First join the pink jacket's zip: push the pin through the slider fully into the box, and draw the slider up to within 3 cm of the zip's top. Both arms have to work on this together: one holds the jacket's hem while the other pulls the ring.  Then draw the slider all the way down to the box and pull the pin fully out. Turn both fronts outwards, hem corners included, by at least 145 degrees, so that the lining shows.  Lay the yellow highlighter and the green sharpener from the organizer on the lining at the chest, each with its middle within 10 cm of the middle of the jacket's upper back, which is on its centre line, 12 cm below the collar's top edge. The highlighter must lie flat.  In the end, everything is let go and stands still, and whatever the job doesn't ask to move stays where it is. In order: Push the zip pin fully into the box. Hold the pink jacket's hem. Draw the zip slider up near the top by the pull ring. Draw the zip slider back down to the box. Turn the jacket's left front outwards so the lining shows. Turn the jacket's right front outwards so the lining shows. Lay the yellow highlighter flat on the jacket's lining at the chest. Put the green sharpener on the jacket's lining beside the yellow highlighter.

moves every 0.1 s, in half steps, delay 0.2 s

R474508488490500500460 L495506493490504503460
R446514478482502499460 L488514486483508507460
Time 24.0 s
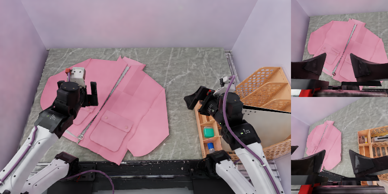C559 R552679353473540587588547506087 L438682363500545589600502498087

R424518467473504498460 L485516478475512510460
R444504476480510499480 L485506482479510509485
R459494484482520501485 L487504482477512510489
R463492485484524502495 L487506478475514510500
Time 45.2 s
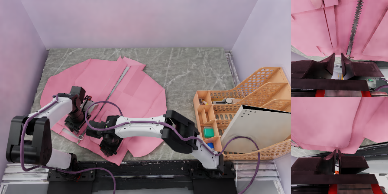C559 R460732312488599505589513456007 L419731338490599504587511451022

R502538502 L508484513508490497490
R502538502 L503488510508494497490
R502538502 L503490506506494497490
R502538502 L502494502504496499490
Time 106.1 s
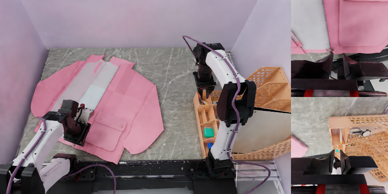C559 R572705372517598494598483503020 L428727323511598515594495466035

R514486512508496501500
R514484512508496501500
R514482510506496499500
R513482508506496499500
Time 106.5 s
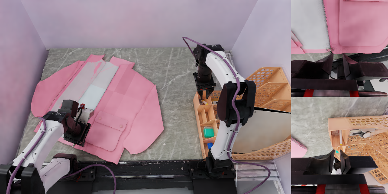C559 R572707372517598495598483503020 L428727323511598515594495466035

R511482508506496499500
R507484507506496501500
R503484508506498501500
R499484506506498501500
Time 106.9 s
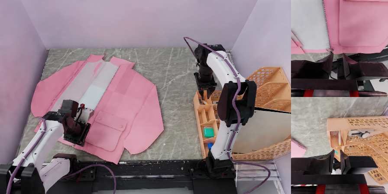C559 R574707372518598495598483505020 L428727323511598515594495466035

R499484506506500501500
R499486504506500501500
R498492502
hold
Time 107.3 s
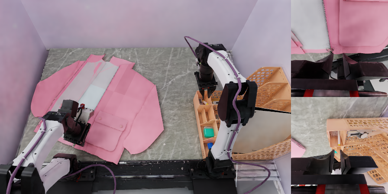C559 R574705373517598497598483505020 L428727323511598515594495466035

hold
R498504500
R498504500
R498504500
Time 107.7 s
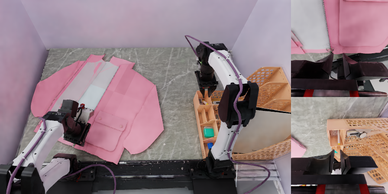C559 R574704373517598498598483505020 L428727323511598516594495466035

R500504500
R500504500
R500504500
R498504500
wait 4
L500508498492500499500
L501514496484500500500
L501518492480500501500
L500520488480500501500
L499516492488500502500
L499512494492500501500
L499514492490500501500
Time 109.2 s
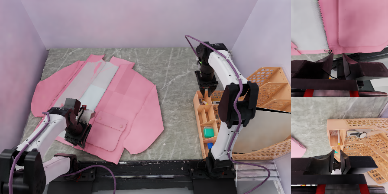C559 R574704373517598498598483505020 L428730321510599504594492467035

L498514488488500502500
L499514490488500502500
L499510490490500501500
L499508494
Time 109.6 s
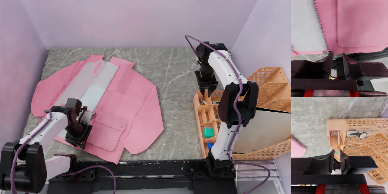C559 R574704373517598498598483505020 L428731320510600497594490467035

L499506494
L499506494
L499506494
L499506494
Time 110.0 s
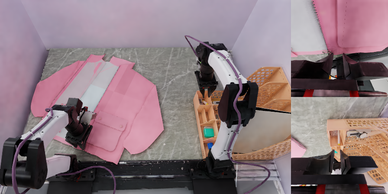C559 R574704373517598498598483505020 L428732320509599496594490467035

L499506494
L499506494
L499506494
L499506494
L499506494
L499504496
L500504500
L500504500498500500466
L500504498500500500466
L502502498500500498477
L502502498500500498478
L502502498500500498478
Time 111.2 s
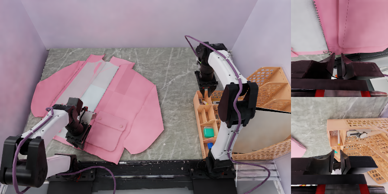C559 R574704373517598498598483505020 L427732320508600495594491467023

L502502498500500498478
L501488508504500497490
L501472520510500497490
L501472520510500497490
L503474522510500497490
L502484514506500497490
L501492508
L500496502502500500490
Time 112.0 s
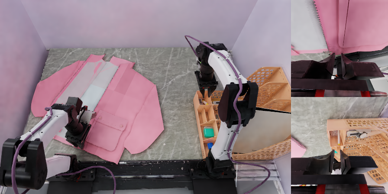C559 R574704373517598498598483505021 L427730321509600496594490467023

L500498498498500500490
L499500496
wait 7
L504490497501500508490
L506480497504500516490
L510464499508500523490
L512450498510500527490
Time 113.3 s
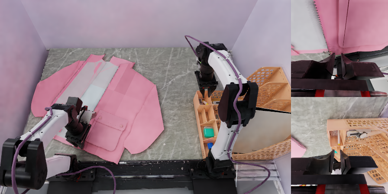C559 R574704373517598498598483505021 L428730320508600496594492468023

L514442498513498530490
L516442496513498530490
L521446493513496532490
L523450492513496532490
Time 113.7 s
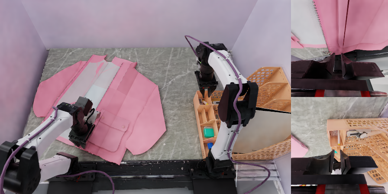C559 R574704373517598498598483505021 L432724319496600500594504466023

L529456492513494532490
L533464489513494532490
L535472491513492532490
L539478490515492530490
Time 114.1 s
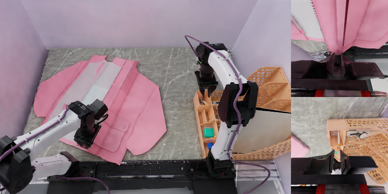C559 R574704373517598498598483505021 L437718317481598505591520464023

L543486489515492530490
L545494489516492528490
L547504491516492528490
L545510491518492526490
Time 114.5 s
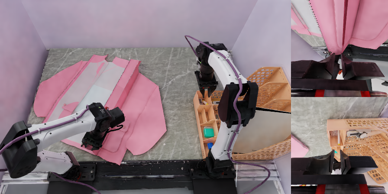C559 R574704373517598498598483505021 L444715314466594509587535465023

L542520496520492527490
L536524499523492529490
L517518506520492523490
L498508512519494517490
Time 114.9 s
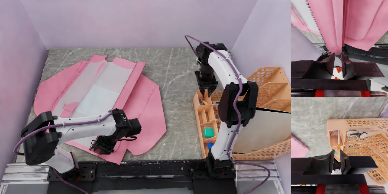C559 R574704373517598498598483505021 L454717310456589511583545466023

L483494519516494512514
L481488519516496510512
L481488519516496510512
L478488517514498510500
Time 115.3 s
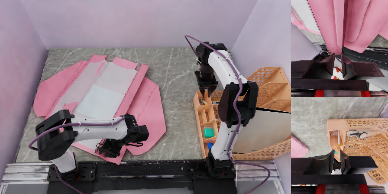C559 R574704373517598498598483505021 L456720310453588512582548468033

L480488515510500511500
L483490511507502507500
L487492508505502505500
L526464496499502494500
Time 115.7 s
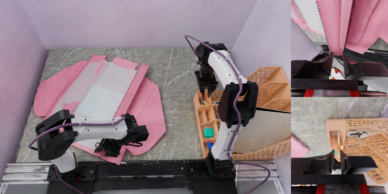C559 R574704373517598498598483505021 L455719311451586516581552472034

L562438483495502481500
L558414483488502463500
L538408484483500452500
L482424491479502455500
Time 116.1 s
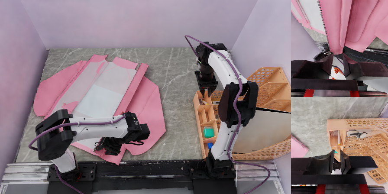C559 R574704373517598498598483505021 L460713312455588518583548473034

L452440503480506459500
L451462509483510466500
L446486514486516474500
L446500520488518475500
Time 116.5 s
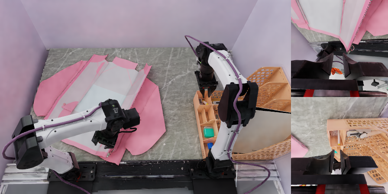C559 R574704373517598498598483505021 L453701315474595514593529477034

L444506529492518473500
L469506525494520475500
L477504532500524472500
L476504540501526469500
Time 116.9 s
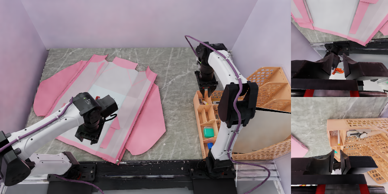C559 R574704373517598498598483505021 L440700318480597511595522479034

L463508548501522467500
L475504546503522469500
L487504545506528471500
L497506545508532472500
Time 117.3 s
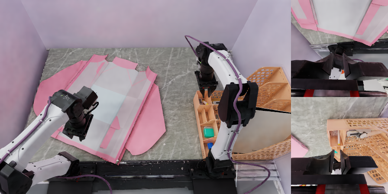C559 R574704373517598498598483505021 L429699321486599510597515480034

L497506547508528472500
L499506547510524474500
L507504544513524476500
L511504543513522478500
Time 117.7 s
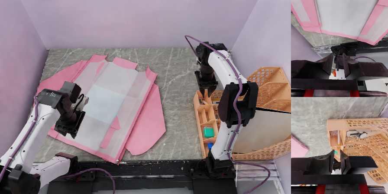C559 R574704373517598498598483505021 L424700323492599509597510476034

L513502543513520480500
L513502545513518480500
L513502545513518480500
L511502547513516480500
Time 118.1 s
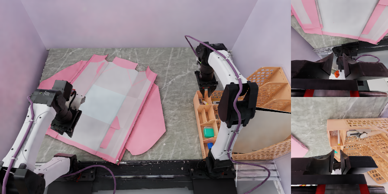C559 R574704373517598498598483505021 L421700324496599509596506473034

L515500546515516481500
L519498546516516483500
L523498543516516485500
L525498543516514485500
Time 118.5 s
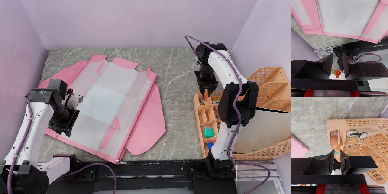C559 R574704373517598498598483505021 L420700325498600508596504472034

L524498541516512485500
L524496541516512485500
L522496537516510487500
L517496532513508490500
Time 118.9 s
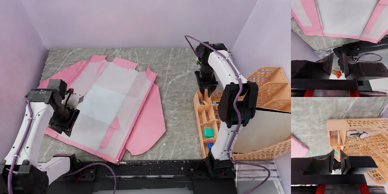C559 R574704373517598498598483505021 L421701327501599510595502469034

L513494522509504493500
L508496513505502495500
L505498505
hold
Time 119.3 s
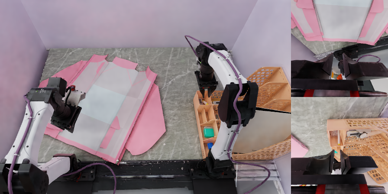C559 R574704373517598498598483505021 L422700330506599515594500467034

L499500496
L497500496
L497500496
L497500496
L497500496
L497500496
L499500496
L499500496
L499500496
L497500496
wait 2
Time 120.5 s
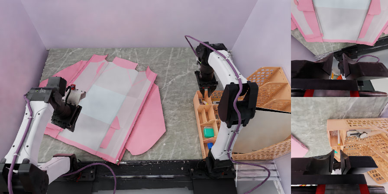C559 R574704373517598498598483505021 L423700330506599515594499467034

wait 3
R506516501500492498500
R513534504501484496500
R517548504499484496500
R517552506501486496500
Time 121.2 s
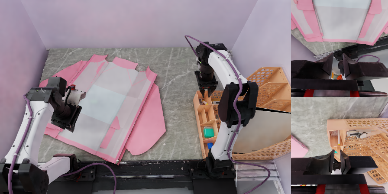C559 R574706373517598498598483506021 L422700330506599515594499467034

R518546509505490495500
R518546511506492497500
R518534509505494495500
R515528508505494495500
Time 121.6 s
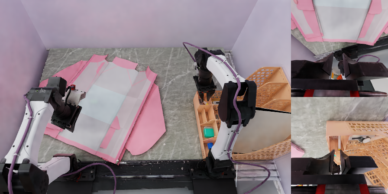C559 R575714372517598497598483510021 L422700330506599515594499467034

R515526506503494495500
R514526500501494496500
R514518500501496496500
R514516500501496496500
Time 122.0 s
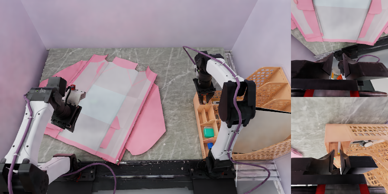C559 R576718372517598498598483510021 L422700330506599515594499467034

R514516498501496496500
R514518496501494496500
R513518494501494496500
R514514496501494496500
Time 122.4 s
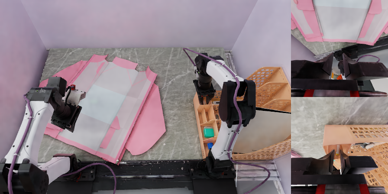C559 R576721372517598498598483510021 L422700330506599515594499467034

R512508500503496495500
R512502502503496495500
R510498502503496495500
R510498500501496496500
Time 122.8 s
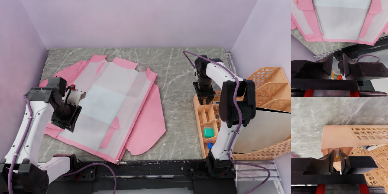C559 R576723371517598498598483510021 L422700330506599515594499467034

R510498499501496496500
R510498499501496496500
R510498499501496496500
R508496499
R506494501
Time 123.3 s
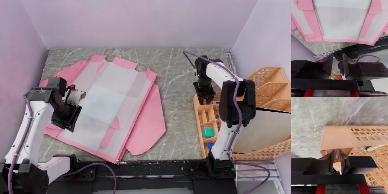C559 R577723371518598498598482511021 L422700330506599515594499467034

R502492502
R500492502
R500494502
R500496500
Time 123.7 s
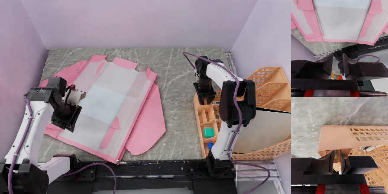C559 R578723371519598498597481512021 L422700330506599515594499467034

hold
hold
hold
hold
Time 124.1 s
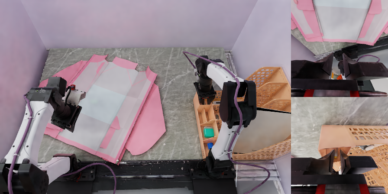C559 R578722371519598499597481512021 L422700330506599515594499467034

R500500500500500500479
R500500500500500500479
R500500500500500500487
R498502498498500502491
R496502499498500502491
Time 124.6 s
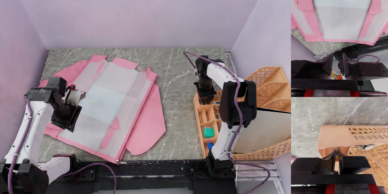C559 R578722371520598500597480512010 L422700330506599515594499467034

R496502499498500502491
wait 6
R499484496
R501464492
R500432488
R501402482
R501364480
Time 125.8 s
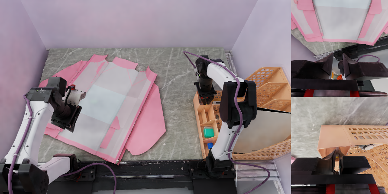C559 R578721371519598499598481511010 L422700330506599515594499467034

R503340477
R482358491507496505491
R463388497510492511491
R439432511515488520491
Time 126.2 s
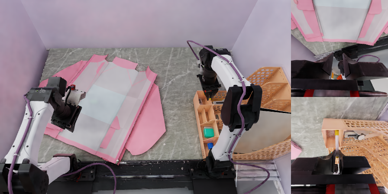C559 R577701372517598502598483511010 L422700330506599515594499467034

R420458520520484523491
R422476522520484523491
R416480531524484525491
R414482543530486526491
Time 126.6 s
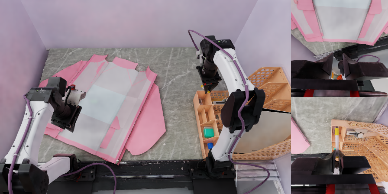C559 R569694373507599508598491516010 L422700330506599515594499467034

R414486547532486523491
R406492547529486520491
R404498545527488516491
R398502546526488514491
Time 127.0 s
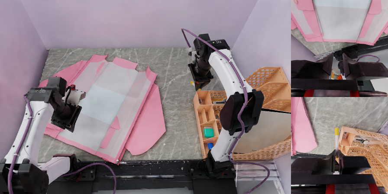C559 R559693378496598519597499523010 L422700330506599515594499467034

R421502538522492511491
R421508538520494511491
R417512541520494511491
R404518545522492511491
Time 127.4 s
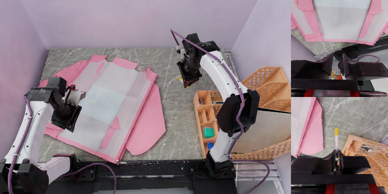C559 R547693381490596527595502530010 L422700330506599515594499467034

R415520539518492509491
R413526541516492510491
R414528545516492510491
R402528547520492511491
